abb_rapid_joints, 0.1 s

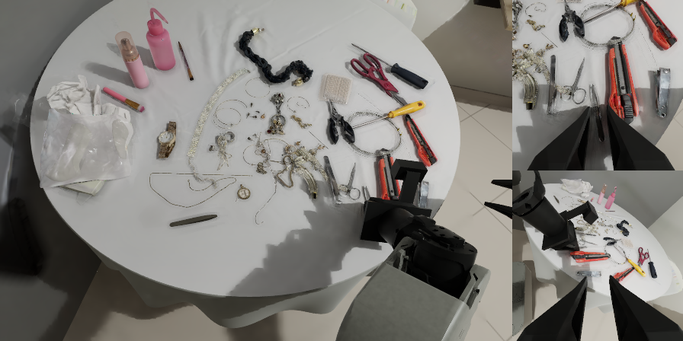R joints 25 -43 0 117 -2 0 41, 432 -214 116, 53 74 -43, 84 -37 40, 34. L joints -4 7 -41 -105 38 46 -51, 457 -62 14, 65 -8 -75, -16 -99 -3, 26. Camera 255 195 526, 49 -6 -87, -4 -100 4
T_ROB_R: MoveAbsJ [24.6,-42.5,0.0,116.8,-2.1,0.4,40.5], vmax, fine, tool0;
T_ROB_R: g_MoveTo 33.9;
T_ROB_L: MoveAbsJ [-3.8,7.5,-41.4,-105.5,37.6,46.4,-50.9], vmax, fine, tool0;
T_ROB_L: g_MoveTo 25.8;

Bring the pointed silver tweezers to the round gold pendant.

T_ROB_R: g_MoveTo 33.3;
T_ROB_L: g_MoveTo 25.3;
